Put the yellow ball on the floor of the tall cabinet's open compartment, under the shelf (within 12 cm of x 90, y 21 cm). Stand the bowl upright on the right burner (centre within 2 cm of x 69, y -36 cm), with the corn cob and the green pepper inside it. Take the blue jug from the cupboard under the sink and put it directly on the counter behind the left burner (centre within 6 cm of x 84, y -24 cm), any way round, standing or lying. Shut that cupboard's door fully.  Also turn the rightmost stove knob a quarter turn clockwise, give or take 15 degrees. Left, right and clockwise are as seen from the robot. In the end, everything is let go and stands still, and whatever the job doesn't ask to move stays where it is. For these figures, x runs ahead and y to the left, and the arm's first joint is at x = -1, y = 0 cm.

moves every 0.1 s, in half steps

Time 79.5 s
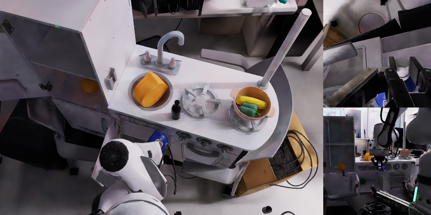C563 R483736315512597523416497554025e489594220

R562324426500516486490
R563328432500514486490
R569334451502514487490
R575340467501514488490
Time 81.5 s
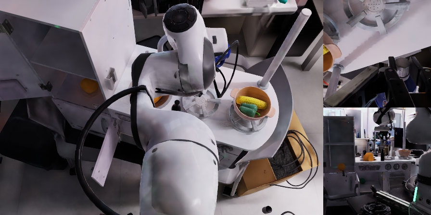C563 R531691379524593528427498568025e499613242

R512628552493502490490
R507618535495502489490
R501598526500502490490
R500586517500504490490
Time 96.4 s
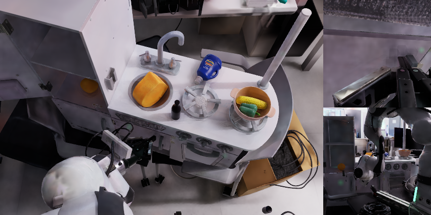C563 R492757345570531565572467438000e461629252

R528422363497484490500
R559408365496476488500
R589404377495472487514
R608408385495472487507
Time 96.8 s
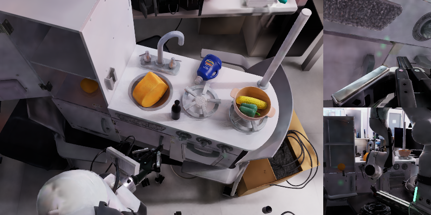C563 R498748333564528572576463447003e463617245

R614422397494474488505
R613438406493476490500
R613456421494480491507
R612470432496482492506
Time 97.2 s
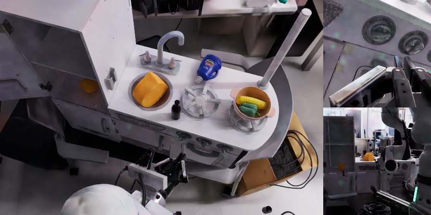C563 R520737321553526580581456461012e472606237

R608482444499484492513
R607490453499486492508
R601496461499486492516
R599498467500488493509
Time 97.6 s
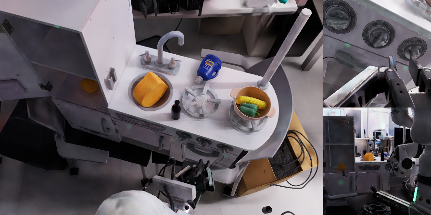C563 R535735316548526584582454467025e479604236

R576502476500488493507
R543508491499484492500e254652556
R509508511497482490500e285638544
R495506524497484490500
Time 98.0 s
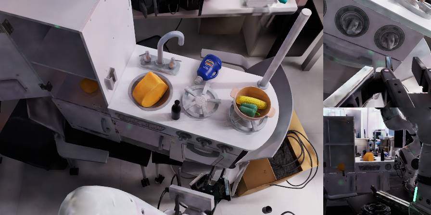C563 R546736310546525585583454469033e458615242

R498504523497490490500
R509498519499496492500
R512490514500500493500
R508486513
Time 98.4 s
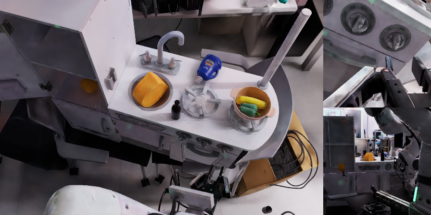C563 R546737312544525586583452472033e450623244

R502490511
R498496506
hold
hold
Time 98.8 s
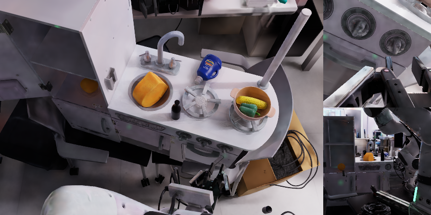C563 R546736313543525587583451473033e448623243

R502500497
R504498498
hold
hold
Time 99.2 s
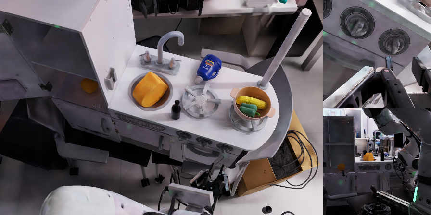C563 R546736313544524586582450472033e448624243

hold
hold
R509506519503498500500
R517510539506496499500
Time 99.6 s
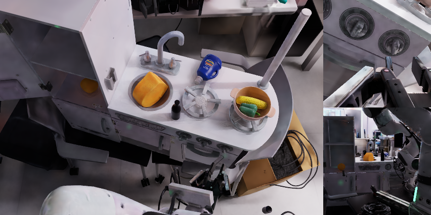C563 R546736314544524587582451472033e448625244

R525516552506496499500
R533522558506498499500e495570538
R532526552e489574536
R526530546
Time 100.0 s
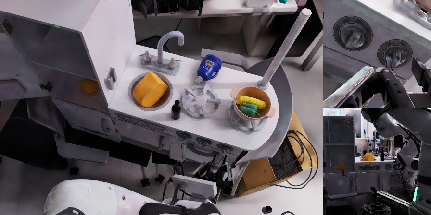C563 R550736321543521588582451471033e447630247

R522528535
R520522527e484558518
R518514516e488544514
R514510508
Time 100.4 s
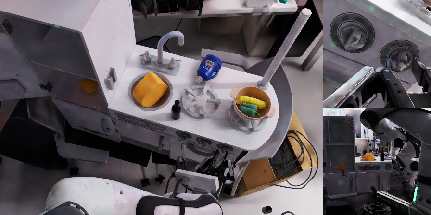C563 R552739325543521588582451471033e445637249

R508506503
R503504500
hold
hold
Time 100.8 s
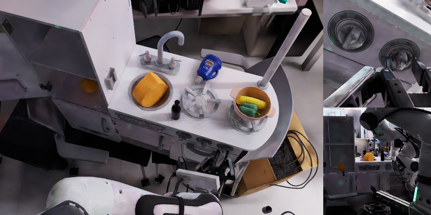C563 R552739326543521588582451471033e445639250

hold
hold
hold
hold
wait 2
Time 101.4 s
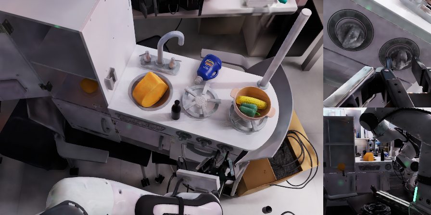C563 R552739325543521588582451471033e444639250

R500500500502500501468
R500500500502500504468
R500500500504500505471e484520498
R500500500505500506480e478528497
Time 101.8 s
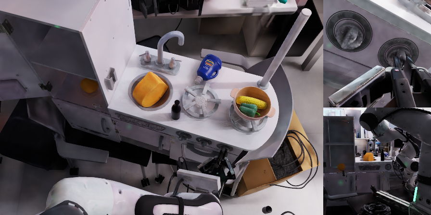C563 R553739325543521588583453470012e444640250

R497502500510500514489
R497502500515502523489
R497502500523504536489
R499502502531504546490e513504509
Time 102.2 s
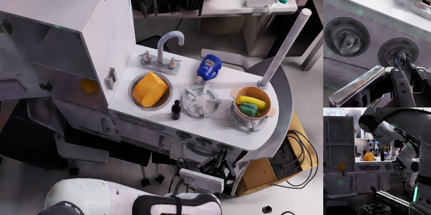C563 R552739325543521588587466466012e443642250

R499500502536506553490e521502512
R499500502538506557490
R499500502540506558490
R499500502540506561490e537488517
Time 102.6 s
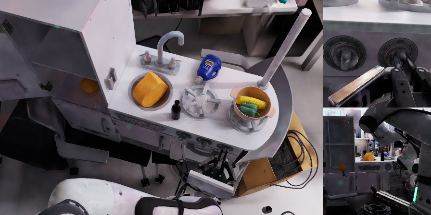C563 R552739325541517590591497459012e444642251

R500500500541508563490e537486514
R500500500541510563490
R500500500541510563490
R500500500541510563490e542478513
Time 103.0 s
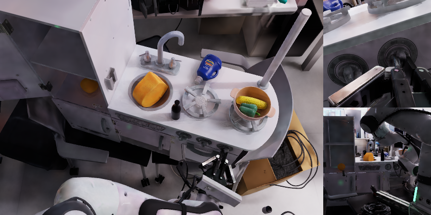C563 R552739326540513591585532458012e446643252

R500500500538512564490e539476511
R500500500537512563490
R500500500534512559490
R501500498534512556490
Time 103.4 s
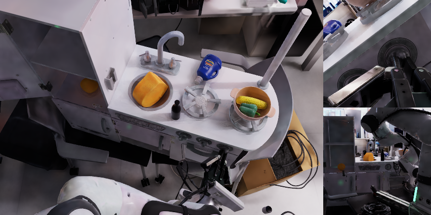C563 R552739326541510591569562462012e448642253

R501500498533512550490e534476507
R501500498528512547490e525482506
R501500498525510540490
R501500498523508536490
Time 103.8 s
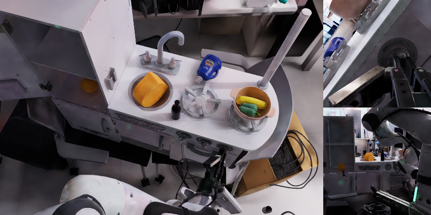C563 R552739326543508590552580469012e450641253

R501500498521508529490
R501500498519506526490e510494503
R501500498515506520490e506498502
R501500498512504518490
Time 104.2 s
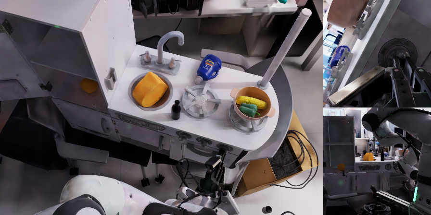C563 R552739326544506589541588474012e450641253

R501500498507504510490
R501500498505504506490e502500501
hold
hold
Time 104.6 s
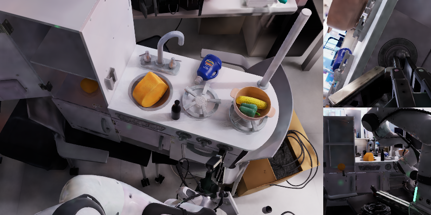C563 R552739326545506589537589475012e450641253

hold
hold
hold
hold
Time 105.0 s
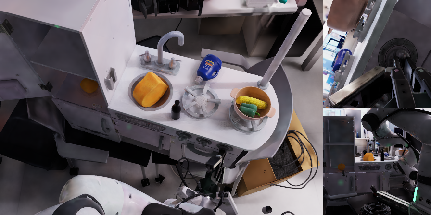C563 R552739326545505589537590476012e450641253

hold
hold
R501500496500500500521
R500500493500500500521
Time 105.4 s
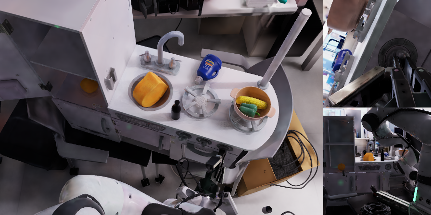C563 R552739326546505589537590476016e450642253

R498500489500500500520
R496500488500498500511e476516493
R484492464497498500500e461504482
R468486441494496501500
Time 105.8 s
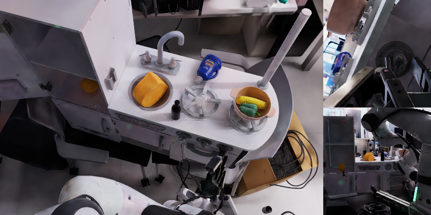C563 R552739323547506588536590475033e448641252

R452466426485496504500
R442446422478496507500
R443440435478496507500e436414418
R445444449479496509500e449414420
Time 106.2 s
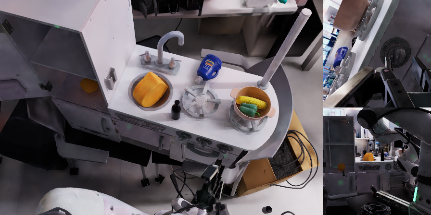C563 R547734314547513587535588468033e440637245

R459464464487496508500
R473480479491496506500
R486492488494496505500
R493494495495496504500
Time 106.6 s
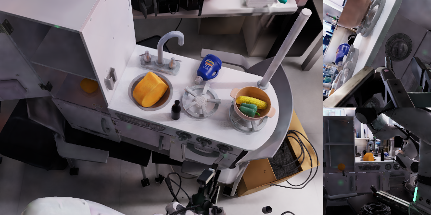C563 R544732310547517587534587465033e435632240

R494492501496496502500
R493492503498496503500
R493492503
R493494500
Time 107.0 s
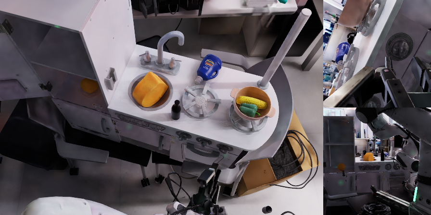C563 R544731310545518587534587464033e436631240

R493496500
R496498499
hold
hold
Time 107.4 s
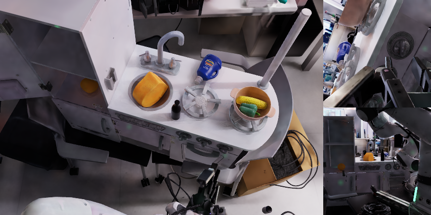C563 R543731310545519587532588464033e437629239

hold
hold
hold
hold
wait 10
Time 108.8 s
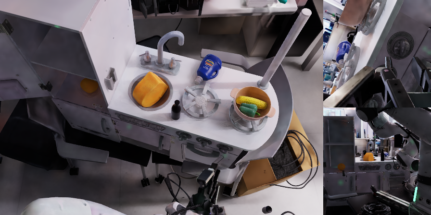C563 R543731310545519587533587464033e437629239

hold
hold
hold
hold
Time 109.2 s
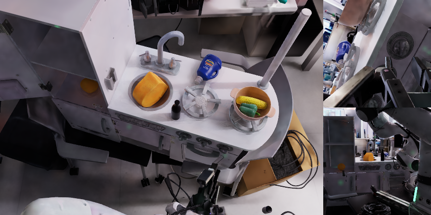C563 R543731310545519587533587464033e436629239

done
